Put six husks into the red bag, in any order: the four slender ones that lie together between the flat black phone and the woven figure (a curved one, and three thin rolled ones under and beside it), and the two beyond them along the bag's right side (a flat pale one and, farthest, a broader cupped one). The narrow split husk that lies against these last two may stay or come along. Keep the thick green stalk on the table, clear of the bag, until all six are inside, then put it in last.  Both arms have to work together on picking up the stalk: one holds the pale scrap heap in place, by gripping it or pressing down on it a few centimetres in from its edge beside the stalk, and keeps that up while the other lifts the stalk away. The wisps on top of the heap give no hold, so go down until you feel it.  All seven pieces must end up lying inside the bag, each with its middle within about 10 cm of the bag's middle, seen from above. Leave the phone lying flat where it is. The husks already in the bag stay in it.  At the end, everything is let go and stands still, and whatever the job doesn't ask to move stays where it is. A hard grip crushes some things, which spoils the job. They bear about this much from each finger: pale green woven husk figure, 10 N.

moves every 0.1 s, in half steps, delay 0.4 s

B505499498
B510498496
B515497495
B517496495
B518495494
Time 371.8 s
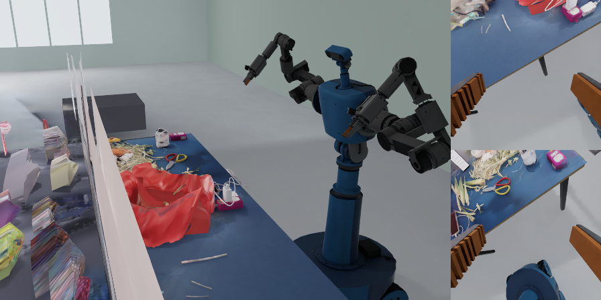C520 R525617838440577480515536592068 L600615602436576485510527596068 E500534

B518495494
B518495494
B518496494
B518496494
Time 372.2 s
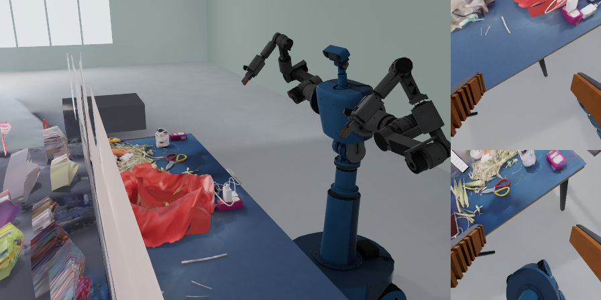C520 R522617839440577480516536592068 L594615602436576486511527595068 E500534

B518496494
B518496494
B518495494
B518495494
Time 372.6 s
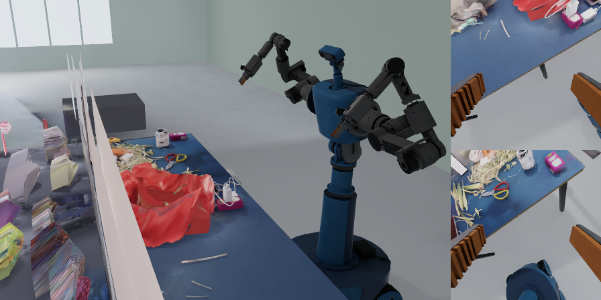C520 R518617840440577481517536592068 L588615602436576486512528595068 E500534

B518495494
B518496494
B518496494
B518496494
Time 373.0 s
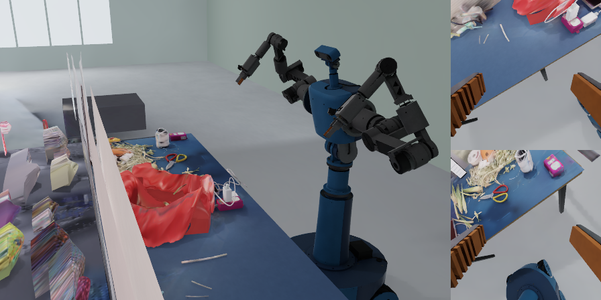C520 R515617841439577482518536592068 L581615602436576487514528595068 E500534

B518495494
B518495494
B518495494
B518496494
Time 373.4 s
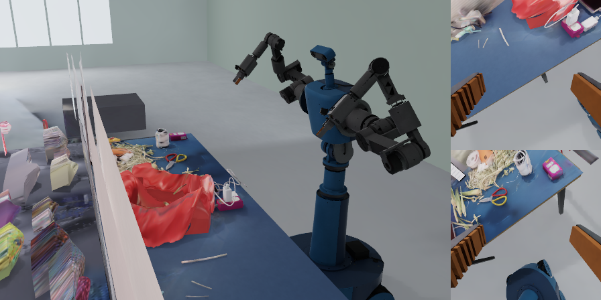C520 R511617842439577482519536592068 L575615603436576488515528595068 E500534

B519496493
B519496493
B518495494
B518495494
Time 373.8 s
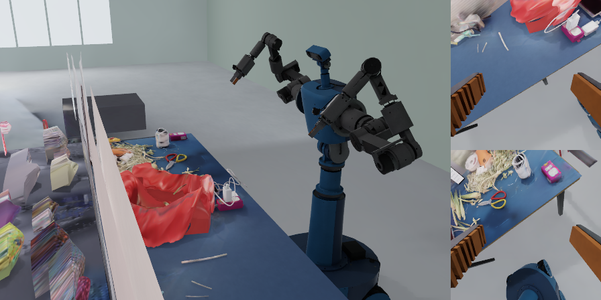C520 R507617843439577483520536591068 L568615603436576489516528595068 E500534

B518495494
B518496494
B518496494
B518496494
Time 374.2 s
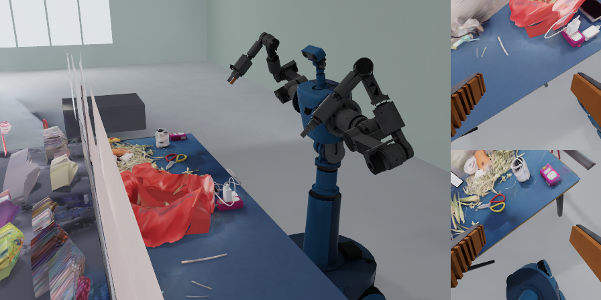C520 R504617845439577484521536591068 L561615604436576490517528595068 E500534

B518496494
B518495494
B518495494
B518495494
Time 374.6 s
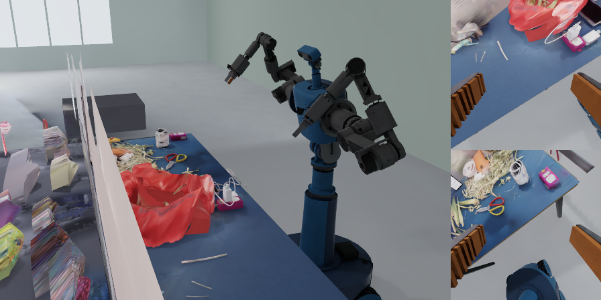C520 R500617846439577485522536591068 L555615604435576490518528594068 E500534

B518496494
B519496494
B519496494
B519495494
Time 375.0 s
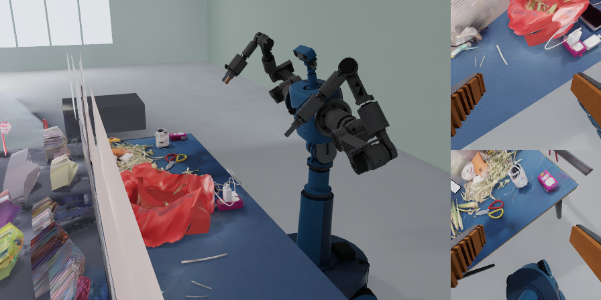C520 R497617848438577486523536590068 L548615605435576491520528594068 E500534

B518495494
B518495494
B518496494
B518496494
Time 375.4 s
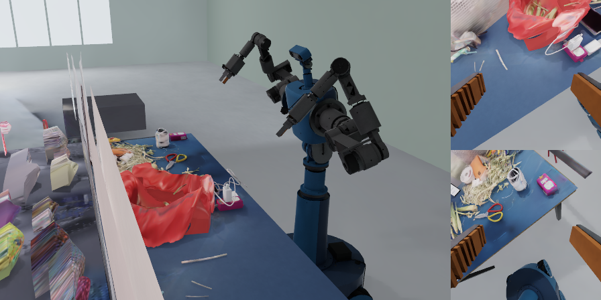C520 R493617849438577486525536590068 L541615606435576492521528594068 E500534

B518496494
B518496494
B518495494
B518495494
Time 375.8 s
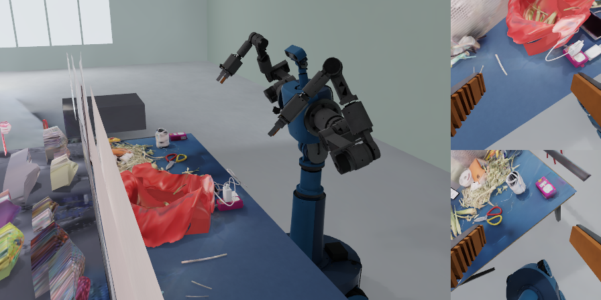C520 R489617851438577487526536590068 L535615607435576493522528594068 E500534

B518495494
B518496494
B518496494
B518496494
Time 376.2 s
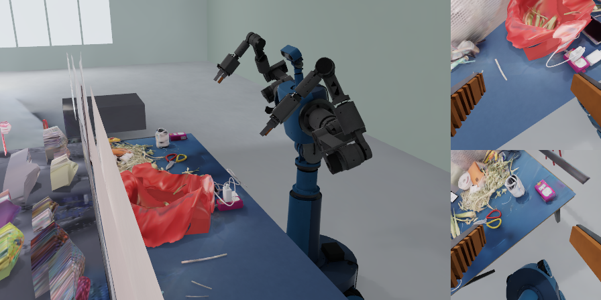C520 R486617852438577488527536590068 L528615608435576494523528593068 E500534

B518496494
B518495494
B519495494
B519495494
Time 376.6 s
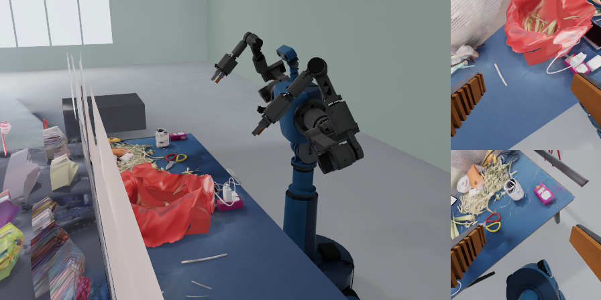C520 R482617854438577489528536589068 L522615609435576494524528593068 E500534

B519496493
B518496494
B518496494
B518496494
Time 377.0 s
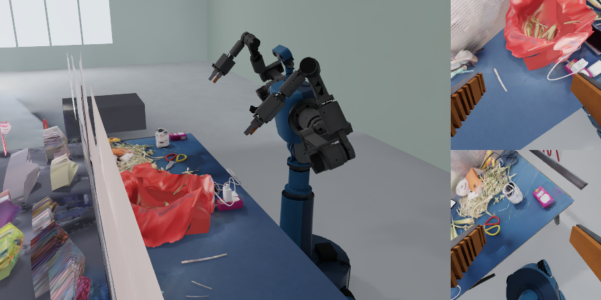C520 R479617855438577489529536589068 L515615610435576495525528593068 E500534

B518496494
B518495494
B518495494
B518495494
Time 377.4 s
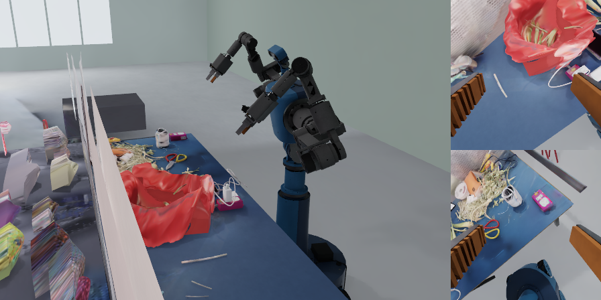C520 R475617857438577490530536588068 L509615611435576496526528592068 E500534

B518496494
B518496494
B518496494
B519496494
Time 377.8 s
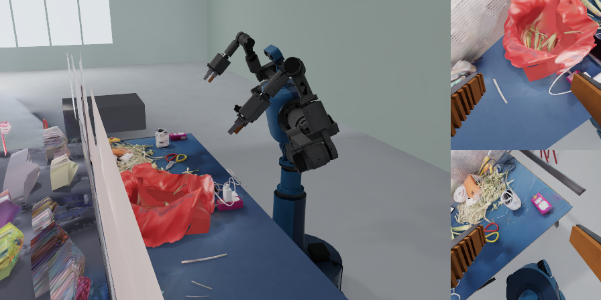C520 R472617859437577491531536588068 L502615613435576497528528592068 E500534

B519496494
B519496494
B518495494
B518495494
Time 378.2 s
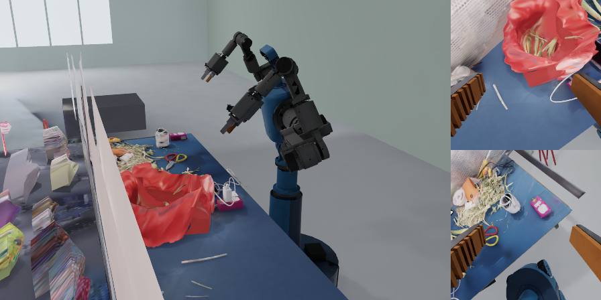C520 R469617861437577492532536588068 L496615614435576498529528592068 E500534

B518495494
B518496494
B518496494
B518496494
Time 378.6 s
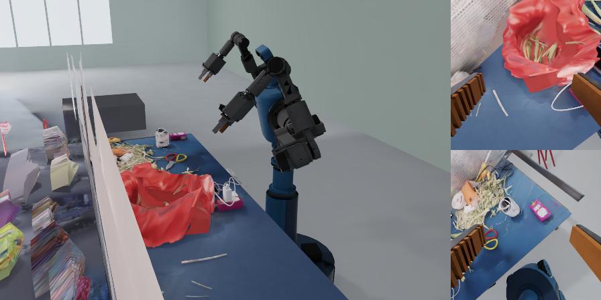C520 R465617862437577493533536587068 L489615616435576498530528591068 E500534

B518496494
B518495494
B518495494
B519495493
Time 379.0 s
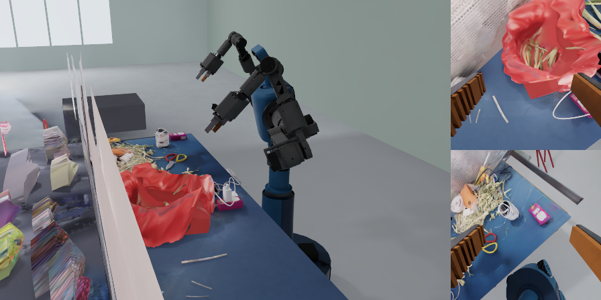C520 R462617864437577493534536587068 L483615617435576499531528591068 E500534

B519496494
B519496494
B518496494
B518496494
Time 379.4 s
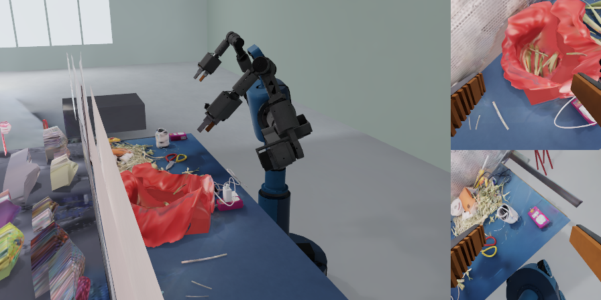C520 R458617866437577494536536586068 L476615619435576500532528591068 E500534

B518496494
B518496494
B518496494
B518495494
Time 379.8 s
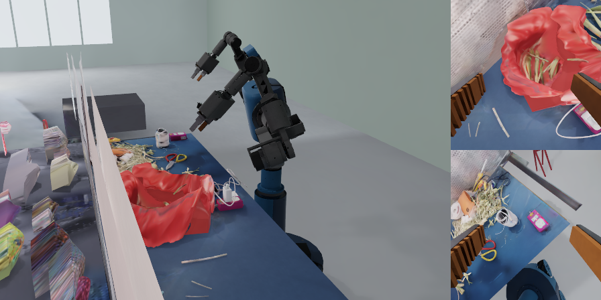C520 R455617868437577495537536586068 L470615621435576501533528590068 E500534

B518495494
B518495494
B519496494
B519496494
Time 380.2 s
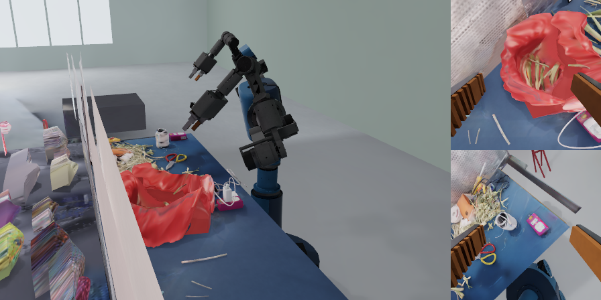C520 R452617870437577496538536586068 L464615623435576502534528590068 E500534

B519496494
B518496494
B518496494
B518496494
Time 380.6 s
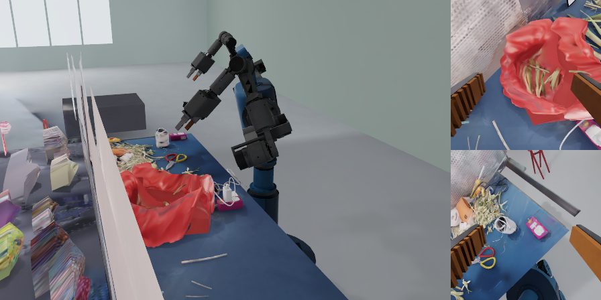C520 R448617872437577496539536585068 L457615625435576503535528589068 E500534

B518496494
B518495493
B518495493
B518495494
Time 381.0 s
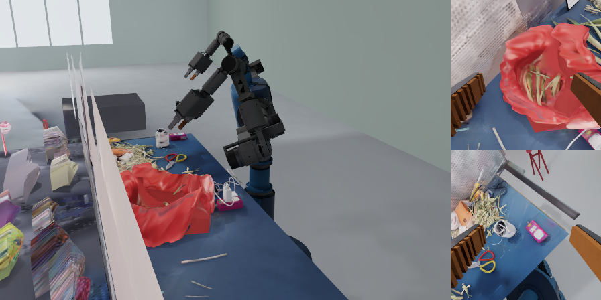C520 R445617874437577497540536585068 L451615626435576503537528589068 E500534

B519496494
B519496494
B519496494
B518496494
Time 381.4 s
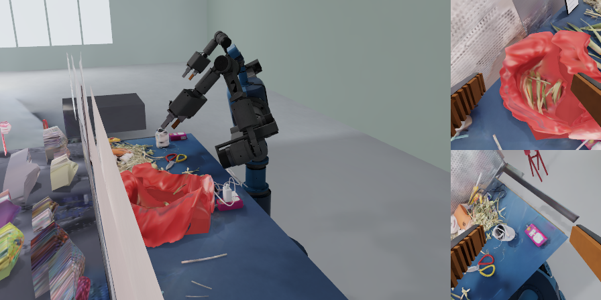C520 R442617877437577498541536584068 L444615629435576504538528588068 E500534

B513497496
B508498497
hold
hold
